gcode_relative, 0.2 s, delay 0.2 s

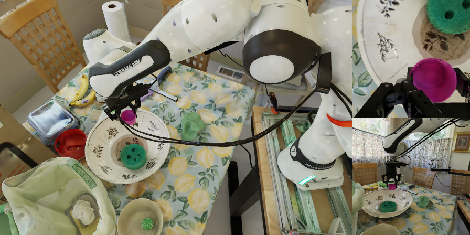R 649 -118 120, -13 14 -98, 79 62 -2, 58. Camera 423 351 812, 4 -58 -82, -100 -8 0

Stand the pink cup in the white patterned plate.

G91 G1 X3.2 Y6.4 Z-21.0 A0.0 B0.0 C0.0 S17.5
